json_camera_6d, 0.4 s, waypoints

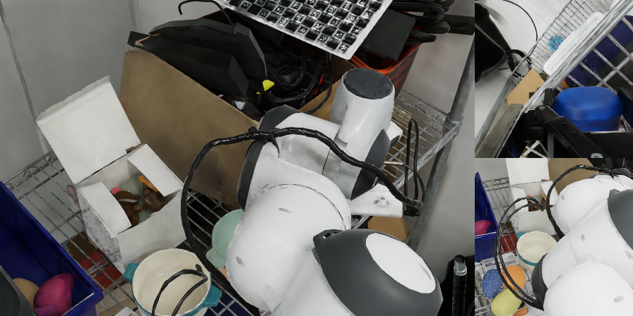R 178 95 1240, 0 58 81, -100 -5 3, 68. Camera 1030, 0 -65 -76
{"arm": {"position": [0.178, 0.095, 1.240], "rotation": [-0.060, 0.813, -0.579, -0.998, -0.051, 0.033], "gripper": 0.068}}

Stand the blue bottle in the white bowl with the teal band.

{"arm": {"position": [0.178, 0.088, 1.221], "rotation": [-0.019, 0.812, -0.583, -0.999, -0.037, -0.019], "gripper": 0.029}}
